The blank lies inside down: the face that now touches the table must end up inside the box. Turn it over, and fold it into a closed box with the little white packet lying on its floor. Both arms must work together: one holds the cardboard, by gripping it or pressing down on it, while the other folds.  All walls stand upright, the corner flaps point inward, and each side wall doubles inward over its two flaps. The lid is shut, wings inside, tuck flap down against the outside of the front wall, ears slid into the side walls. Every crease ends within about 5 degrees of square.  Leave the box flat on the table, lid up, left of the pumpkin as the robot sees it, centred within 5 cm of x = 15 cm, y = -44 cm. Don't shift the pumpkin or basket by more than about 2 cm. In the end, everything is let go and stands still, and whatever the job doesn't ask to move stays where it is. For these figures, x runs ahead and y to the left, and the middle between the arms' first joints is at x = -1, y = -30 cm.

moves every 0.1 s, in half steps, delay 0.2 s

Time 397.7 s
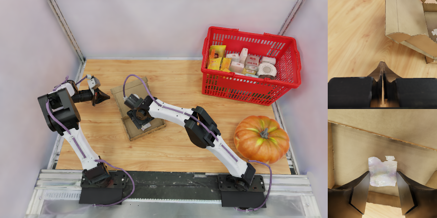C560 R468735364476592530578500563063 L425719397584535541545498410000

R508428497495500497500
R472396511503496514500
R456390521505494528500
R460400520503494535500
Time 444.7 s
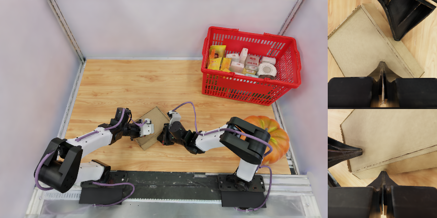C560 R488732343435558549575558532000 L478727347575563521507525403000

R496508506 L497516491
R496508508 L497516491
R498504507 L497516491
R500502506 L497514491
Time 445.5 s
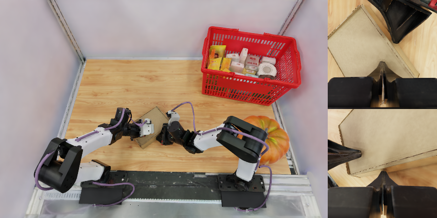C560 R487733344435558549575558531000 L478727347575563521507525403000

L497514491
L497514491
L497514491
L497516491
L497516491
L497516491
L497514491
R499500503 L497514491
R497502503 L497514491
R496502506 L497516491
R496502506 L497516491
R496500506 L497516491
R496500506 L497516491
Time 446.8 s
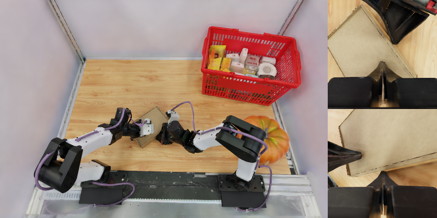C560 R486733345435558549575558531000 L478727347575563521507525403000

R497500503 L497514491
L497514491
L497514491
L497516491
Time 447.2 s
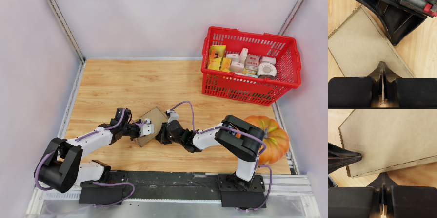C560 R486734345435558549575558531000 L478727347575563521507525403000

L497516491
L497516491
L497514491
L497514491
L497514491
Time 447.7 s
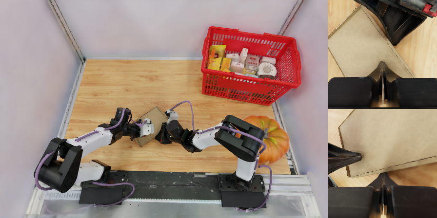C560 R486734345435558549575558531000 L478727347575563521507525403000

L497516491
L497516491
L497516491
L497514491
R509500495499500498500 L497514491
R519500487 L497514491
R543498477496496495500 L497516491
R561496469496496493500 L497516491
R566496465493494492500 L497516491
R574478475496498495500 L497514491
R579464484497500499500 L497514491
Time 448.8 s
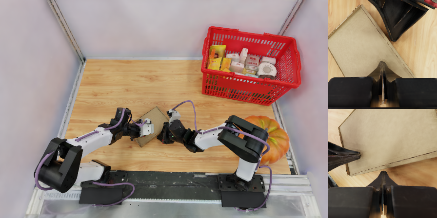C560 R490731345435557550575558532000 L478727347575563521507525403000

R573478484 L497514491
R552494478494498496500 L497516491
R530520469491494492500 L497516491
R525540462487492487500 L497516491
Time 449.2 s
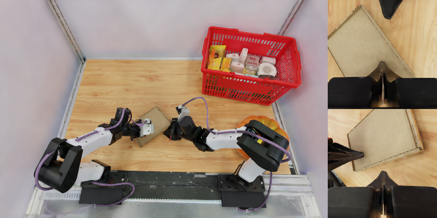C560 R497721349434552555574560531000 L478727347575563521507525403000

R525540462488494489500 L497514491
R524538464488494489500 L497514491
R521532470490494491500 L497514491
R510514480494496496500 L497516491
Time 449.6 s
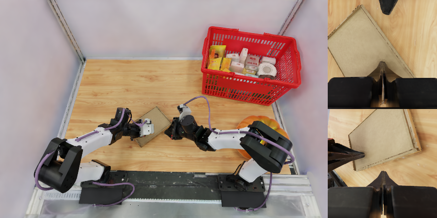C560 R499724346435556552575559531000 L478727347575563521507525403000

R501500489 L497516491
R497494497 L497516491
R496492499 L497516491
R496496499 L497514491
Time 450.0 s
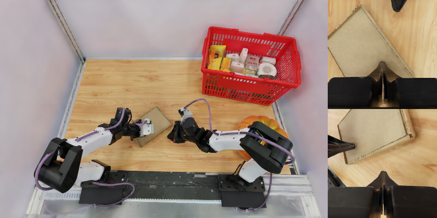C560 R501727344436559549576558530000 L478727347575563521507525403000

R496496499 L497514491
L497514491
L497516491
R499498504 L497516491
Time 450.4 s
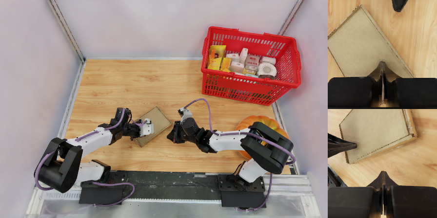C560 R501727343435559549576558531000 L478727347575563521507525403000

R499498504 L497516491
R499498504 L497514491
R499498504 L497514491
R499498504 L497514491
R499498504 L497516491
L497516491
L497516491
L497514491
L497514491
L497514491
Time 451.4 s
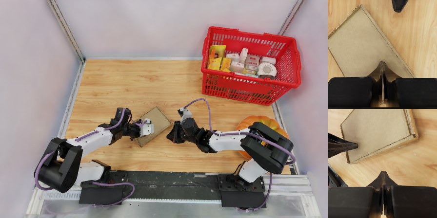C560 R500726343435558549575558531000 L478727347575563521507525403000

R510490505489498504500 L497516491
R518480511479496507500 L497516491
R524474532476500510500 L497516491
R520470546477504512500 L497514491
R506470549480504511500 L497514491
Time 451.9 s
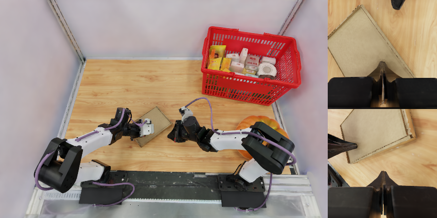C560 R504725346435559547575561527000 L478727347575563521507525403000

R500478536484502510500 L497514491
R499490528485500505500 L497516491
R501504521486500503500 L497516491
R503508520485500501500 L497516491
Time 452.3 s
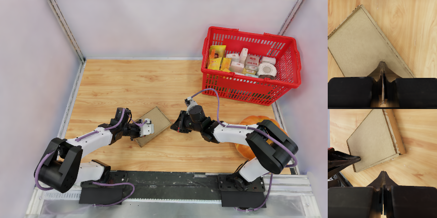C560 R505720354433557548572566521000 L478727347575563521507525403000

R500506519488502502500 L497514491
R498502518490502501500 L497514491
R498500518492502503500 L497514491
R498500518492500503500 L497516491
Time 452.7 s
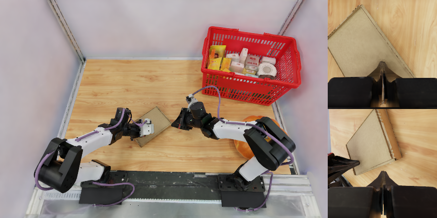C560 R507721358434559547572567518000 L478727347575563521507525403000

R498500520492502503500 L497516491
R497500516492500503500 L497516491
R492500509492500503500 L497514491
R493500504494498500500 L497514491
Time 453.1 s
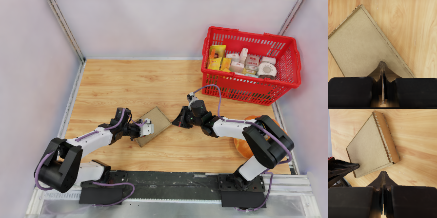C560 R507721360435559548572567516000 L478727347575563521507525403000

R494500502494498500500 L497514491
R494500502494498500500 L497516491
R494502502494498500500 L497516491
R494502502 L497516491
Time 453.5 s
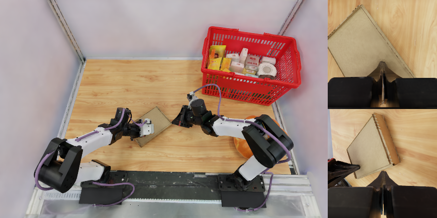C560 R507721360434559547572568516000 L478727347575563521507525403000

L497514491
L497514491
L497514491
L497516491
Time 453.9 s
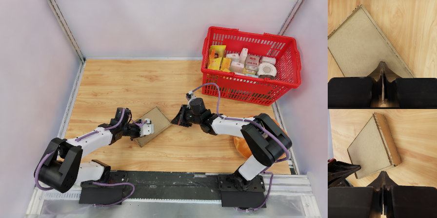C560 R506721361434560545572568515000 L478727347575563521507525403000

L497516491
L497516491
L497514491
L494494487491500505500
L492476482488500508500
R503498508504504499500 L494460487491500505500
R504498513506508498500 L499446498498500501500
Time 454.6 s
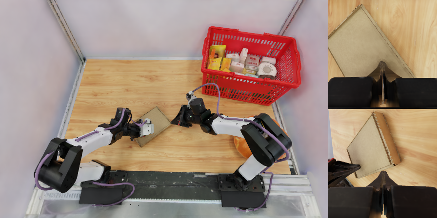C560 R506721360434560545572568514000 L477727347574564520506523403000

R500498494509508497500 L509450495503510495500
R495498472515508493500 L521454493503518491500
R478494448521504493500 L510452480509526482514
R464490424523500494500 L497446467515532476513
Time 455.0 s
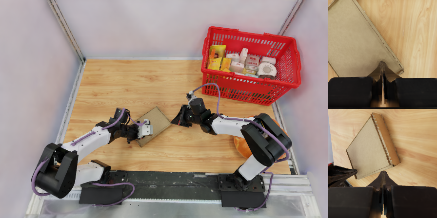C560 R506722361436560548573567513000 L473727341568572513506513401000

R463484434523500499500 L494444464516532473512
R459496446520500497500 L486446471523530469520
R460508457518502496500 L484448484527526468520
R460518457513500496500 L481448500533520466515
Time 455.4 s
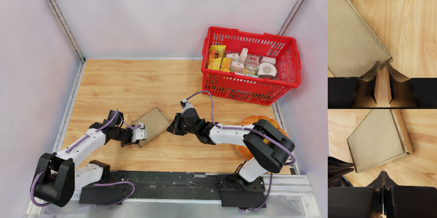C560 R499721349435558549574563522000 L466726333570572506499509400017

R466526461511500494500 L491446510537520466500
R475530470509500495500 L499450522536516469513
R481524481507502496500 L504454530533510472513
R482518485508502497500 L505458539530506475510
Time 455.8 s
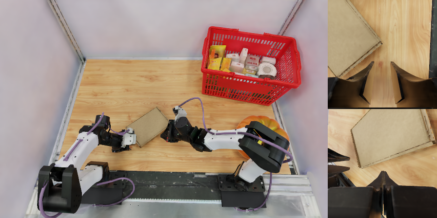C560 R492724342435558549575560528000 L458725329574567507500511401035

R484514489506502498500 L506460544530504477500
R484508491506500500500 L506460549531502479500
R483502493506500500500 L507460552532500481500
R481498494507500502500 L506460555532500483500
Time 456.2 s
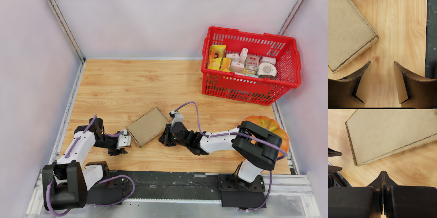C560 R490728339436560548576558529000 L455725328576565507502509400045

R478498492507500502500 L504462556530500483500
R480500492507500502500 L504462556530500483500
R486498496 L508460556532500483500
R491494499505502503500 L512458559535502484500
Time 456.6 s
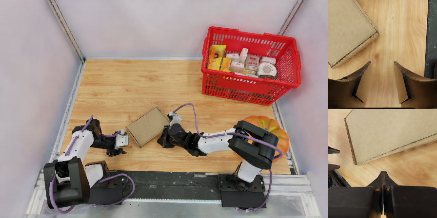C560 R488729338436560548576558530000 L453726327576564509505507400045

R492490503505502503500 L515456558535504486500
R492490503505502503500 L515458558535504486500
R492492503505502503500 L515458558533504487500
R494492502505502503500 L514458559533502487500
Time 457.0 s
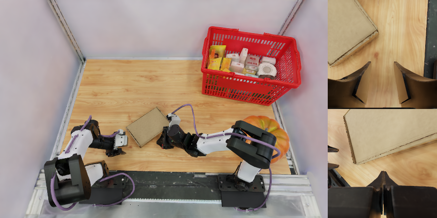C560 R488729337436560547576558530000 L452726327577563509505507400045

R496494499 L514460559534502488500
R497496499 L510464554530502490500
L508474542525502492500
L505484526515500495500
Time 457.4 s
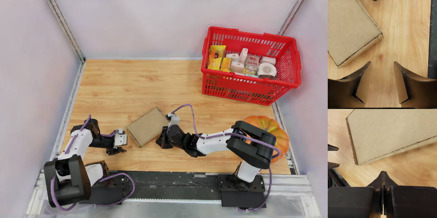C560 R487728338435559549576558531000 L453723331579560514506516401045

L503494514508500497500
R504504499 L499500504
R504504499
R503504497 L499504496
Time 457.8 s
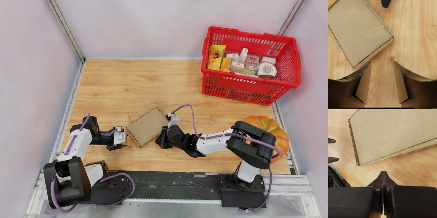C560 R487728338435558550575558531000 L454720335581556518506523403045

R503504497 L499504496
R504504499 L499504496
R503504497 L499504496
R503504497 L499504496
R504504499 L499504496
R504504499 L499504496
R503504497 L499504496
R503504497 L492510513485504511514
R504504499 L486516528472508524514
L485512562464516531530
